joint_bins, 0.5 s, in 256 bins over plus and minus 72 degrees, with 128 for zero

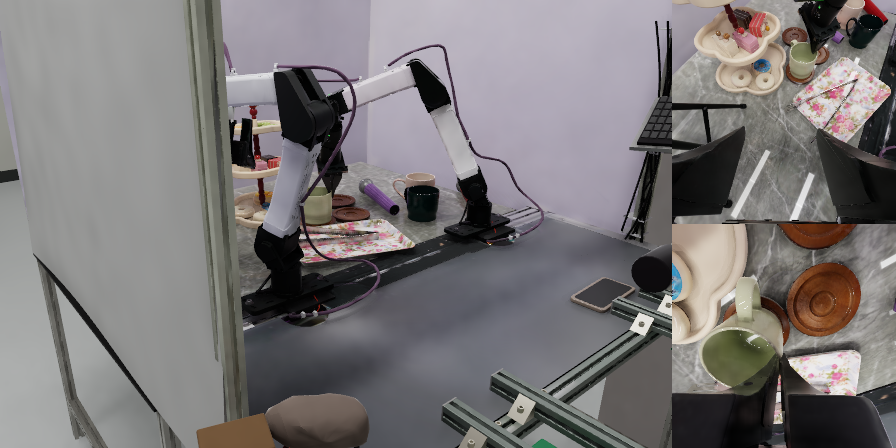R joints 44 117 94 -64 21 73, 309 -49 93, 32 -20 -93, -50 -87 1, 5. L joints 26 73 66 -77 70 83, 249 269 250, 44 -83 -35, -88 -47 0, 85. Camera -881 879 583, 73 -58 -36, -62 -78 0

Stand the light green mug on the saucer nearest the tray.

128 128 127 129 129 129 89 128 128 128 128 128 128 252
